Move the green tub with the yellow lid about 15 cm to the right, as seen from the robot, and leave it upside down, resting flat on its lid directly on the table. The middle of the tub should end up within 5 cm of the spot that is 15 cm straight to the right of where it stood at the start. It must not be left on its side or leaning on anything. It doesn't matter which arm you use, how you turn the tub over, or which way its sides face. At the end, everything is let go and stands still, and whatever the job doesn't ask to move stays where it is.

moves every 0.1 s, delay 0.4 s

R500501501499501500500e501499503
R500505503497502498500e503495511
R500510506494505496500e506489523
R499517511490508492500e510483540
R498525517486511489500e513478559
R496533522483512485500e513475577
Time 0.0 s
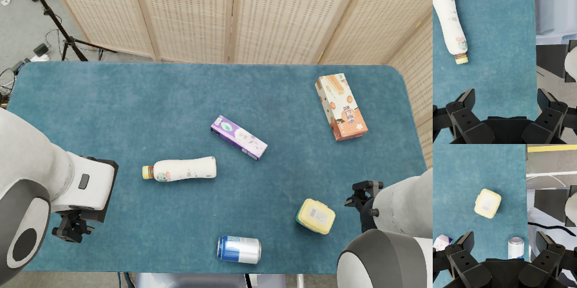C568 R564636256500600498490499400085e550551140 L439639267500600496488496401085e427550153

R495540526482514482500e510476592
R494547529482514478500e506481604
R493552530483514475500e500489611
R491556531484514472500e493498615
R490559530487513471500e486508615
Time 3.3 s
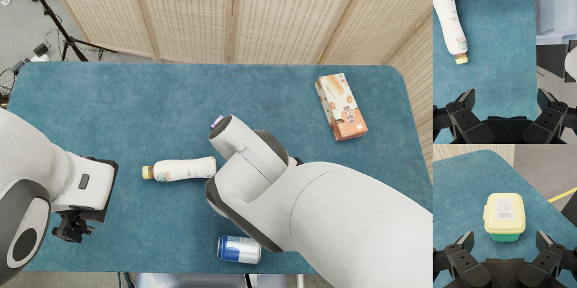C568 R557687276565566463450501413085e541558221 L439639267500600496488496401085e427550153

R514528490501501503500
R513524491502501503500
R508517493502500504500
R505514495502500504500
R503511495502500504500
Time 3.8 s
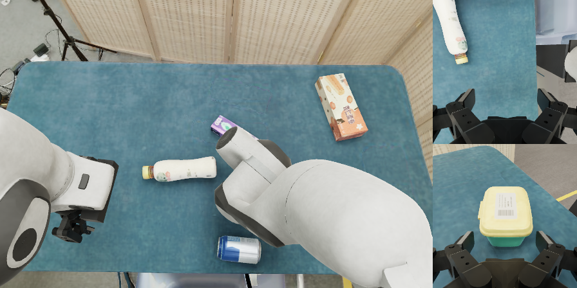C568 R563698273566564462450500414085e541562226 L439639267500600496488496401085e427550153

R501509497502500503500
R500508497502500503500
R500507497502499503500
R500507497502499503500
R499507497502500504460
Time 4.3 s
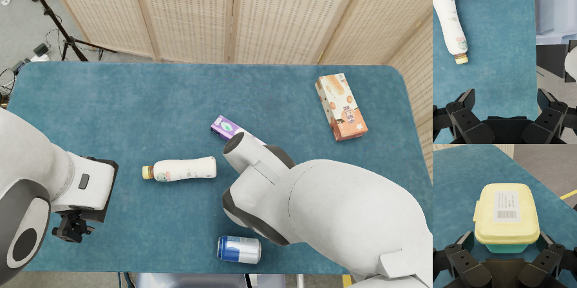C568 R565701272566564461449500414085e541563228 L439639267500600496488496401085e427550153

R499507497502500504460
R500505497502500503460
R500502497501500502460
R499500499501500501460
R499499499501500501460
R499494499501500501460
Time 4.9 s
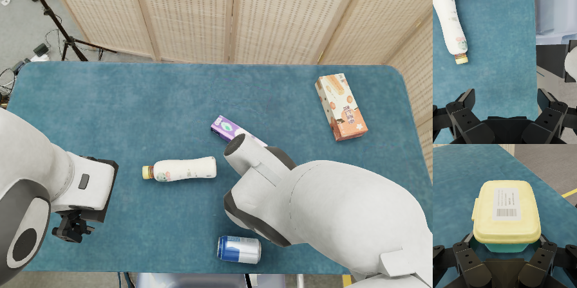C568 R565702272565566462450500414067e542563228 L439639267500600496488496401085e427550153

R499489499500500501460
R499485499
R498481500
R498483499
R498486498
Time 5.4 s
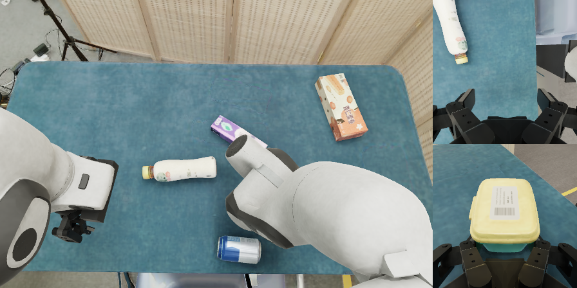C568 R566703272564567463449501414060e542562228 L439639267500600496488496401085e427550153

R499489497
R499491497
R499492497
R499492497
R499493498
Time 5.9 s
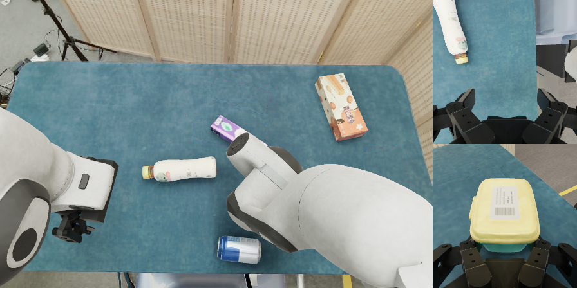C568 R566700272564568464449502414060e543561225 L439639267500600496488496401085e427550153

R499496499
R499498500
hold
hold
hold
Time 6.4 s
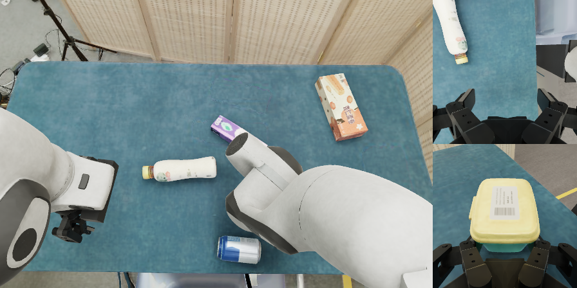C568 R566698271565567464450501413060e543560225 L439639267500600496488496401085e427550153

hold
hold
hold
hold
hold
